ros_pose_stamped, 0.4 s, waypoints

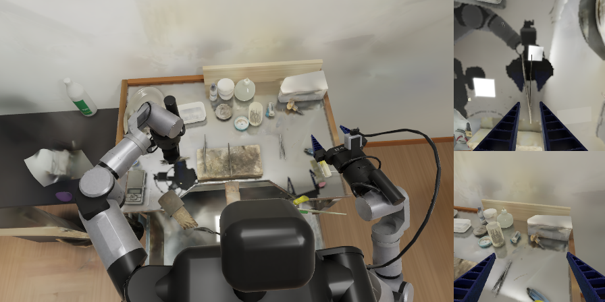R 439 -317 206, 94 25 -23, 26 -97 1, 103. L 467 205 30, -1 5 -100, 100 10 0, 30. Camera 7 42 1067, 41 -3 -91, -7 -100 0
right_pose: {position: {x: 0.4395, y: -0.3169, z: 0.2063}, orientation: {x: -0.777, y: -0.105, z: -0.615, w: 0.080}}
right_gripper: {position: 0.1034}
left_pose: {position: {x: 0.4675, y: 0.2054, z: 0.0298}, orientation: {x: -0.671, y: -0.741, z: -0.014, w: 0.019}}
left_gripper: {position: 0.0295}

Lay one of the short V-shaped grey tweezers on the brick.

left_pose: {position: {x: 0.4668, y: 0.2044, z: 0.0145}, orientation: {x: -0.668, y: -0.744, z: -0.014, w: 0.019}}
left_gripper: {position: 0.0304}
